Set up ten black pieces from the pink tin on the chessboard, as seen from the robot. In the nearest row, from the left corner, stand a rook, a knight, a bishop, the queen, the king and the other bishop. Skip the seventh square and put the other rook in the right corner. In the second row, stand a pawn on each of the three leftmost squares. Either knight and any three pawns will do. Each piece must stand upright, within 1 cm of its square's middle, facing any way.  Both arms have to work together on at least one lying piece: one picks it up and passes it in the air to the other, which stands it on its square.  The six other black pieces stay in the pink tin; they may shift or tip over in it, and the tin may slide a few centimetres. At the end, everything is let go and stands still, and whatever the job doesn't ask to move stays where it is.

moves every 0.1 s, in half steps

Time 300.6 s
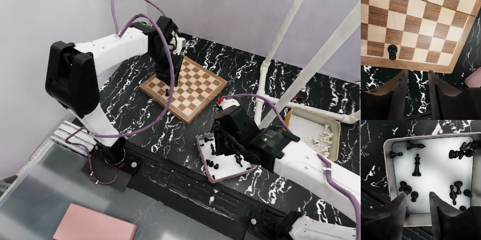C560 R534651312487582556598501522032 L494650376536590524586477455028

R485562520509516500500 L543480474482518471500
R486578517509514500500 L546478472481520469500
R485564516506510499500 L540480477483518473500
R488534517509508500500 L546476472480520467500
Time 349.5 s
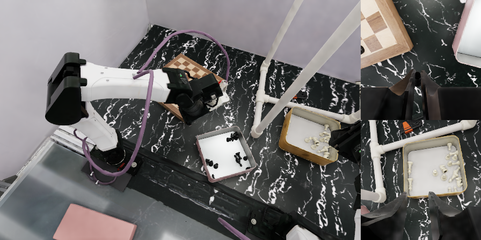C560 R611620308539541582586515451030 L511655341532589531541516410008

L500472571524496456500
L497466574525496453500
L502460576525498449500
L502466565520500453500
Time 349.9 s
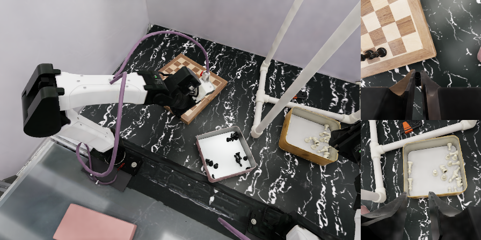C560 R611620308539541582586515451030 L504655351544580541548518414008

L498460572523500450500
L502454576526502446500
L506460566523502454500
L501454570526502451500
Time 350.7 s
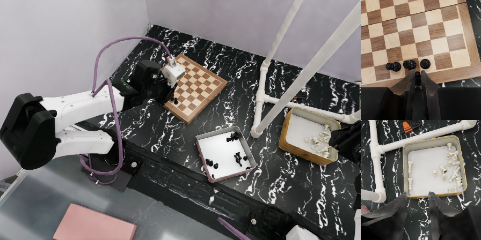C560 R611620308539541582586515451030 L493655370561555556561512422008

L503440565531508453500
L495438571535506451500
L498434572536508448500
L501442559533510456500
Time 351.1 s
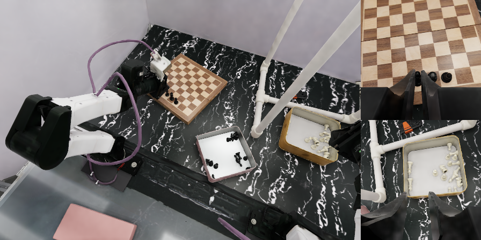C560 R611620308539541582586515451030 L488655380567539563566507425008

L495444560531506457500
L500436557535510457500
L499458551534508460500
L496478544531506466500
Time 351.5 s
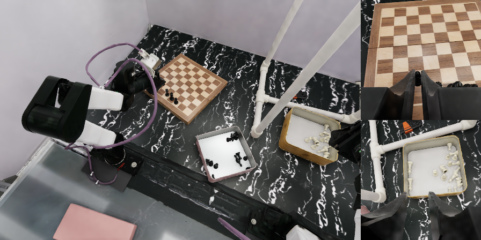C560 R611620308539541582586515451030 L484657387570526567569502427008

L507472525529508473500
L514462520529510478500
L512456516529508482500
L512468512525506486500
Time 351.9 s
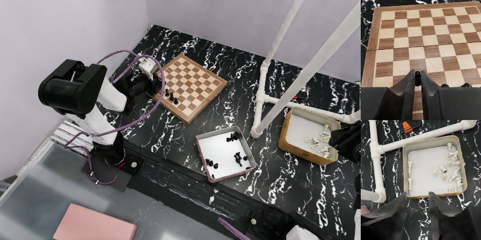C560 R611620308539541582586515451030 L484660389573517567567501426008

L508480507517504490500
L508482507515504491500
L509480509515504491500
L508484507513504490500
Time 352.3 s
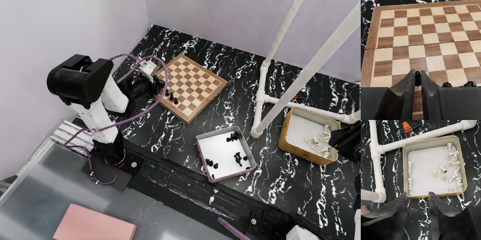C560 R611620308539541582586515451030 L484662390573516567567502426008

L507486506511504490500
L507482506511504490500
L507474506512504492500
L507472506512504492500
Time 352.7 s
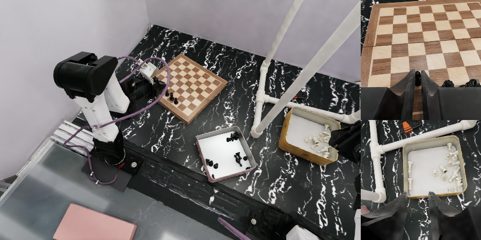C560 R611620308539541582586515451030 L485664390573515567567502426008

L507472506510504493500
L507474506510504493500
L506476504508504494500
L506476504508504494500
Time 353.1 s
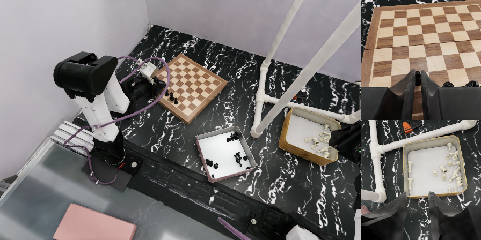C560 R611620308539541582586515451030 L485663390573513567567503426008

L506480504506504495500
L504484505506502495500
L502488504
L500494504
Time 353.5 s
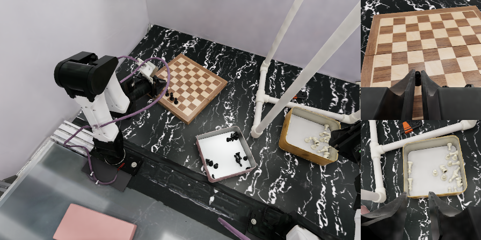C560 R611620308539541582586515451030 L486661390575509566566504425008

L500498504
L499500503
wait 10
L499506503496500502500
L500512500
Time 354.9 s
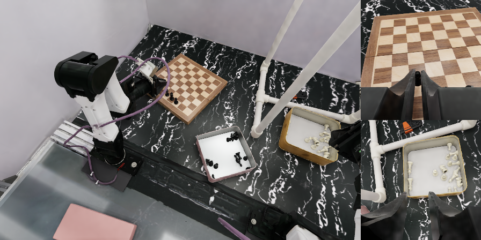C560 R611620308539541582586515451030 L486660390575509566566504425008

L500520500492500502500
L498528496488500503500
L499524498490500502500
L499520498492500502500
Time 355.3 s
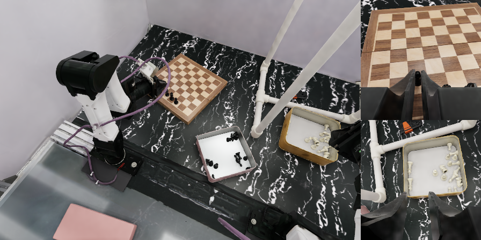C560 R611620308539541582586515451030 L486663390575511566566502425008

L499516498494500501515
L499512498496500502515
L499504498498500501512
hold
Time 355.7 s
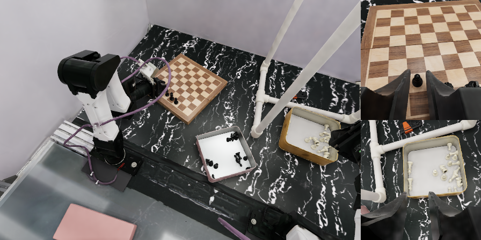C560 R611620308539541582586515451030 L486664390575513565566501425021

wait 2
L499484503504500498500
L500466504510500498500
L503438501510500498500
L506414499508502498500
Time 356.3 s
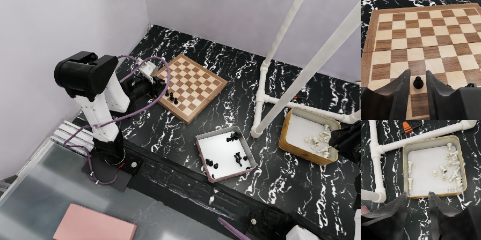C560 R611620308539541582586515451030 L485660390574511566566502425021

L525424477503504503500
L544454453493508508500
L556500436482510513500
L560528430475510518500
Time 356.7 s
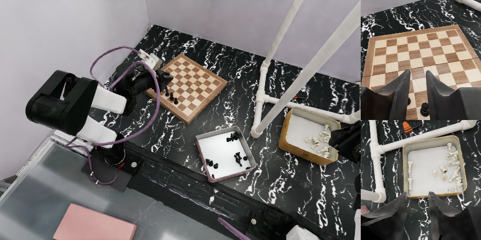C560 R611620308539541582586515451030 L492647384578508562562506421021

L553532434478506519500
L556528435481504520500
L540520453488500517500
L539514456490500516500
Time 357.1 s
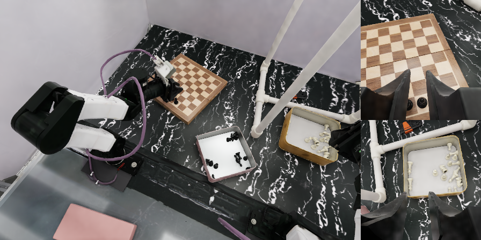C560 R611620308539541582586515451030 L502650373581518556556503417021

L541510455492500517500
L554504444492502517500
L544498453494502511500
L540500457494500511500
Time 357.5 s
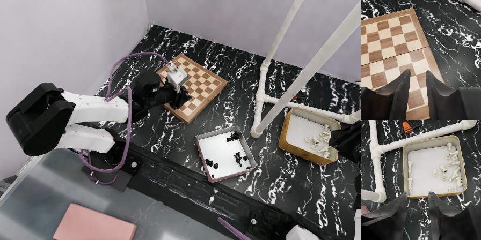C560 R611620308539541582586515451030 L510651365582526551551505414021

L541502455492498512500
L554500444492500512500
L546496452495502509500
L542502457493500510500
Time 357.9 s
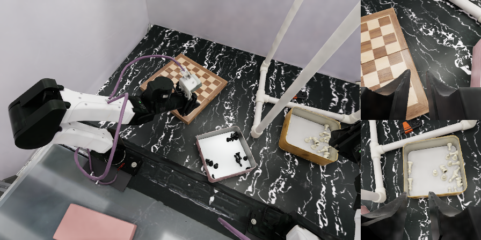C560 R611620308539541582586515451030 L518650356583531546547506412021

L542506457492498512500
L555502444491502513500
L548500451492502510500
L543502454492500510500
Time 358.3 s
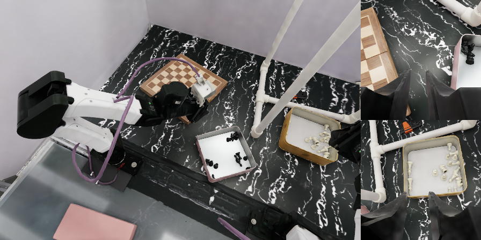C560 R611620308539541582586515451030 L527650348583537542543505410021

L544504451492500512500
L555504442492502512500
L546502448493504510500
L544502451493502510500
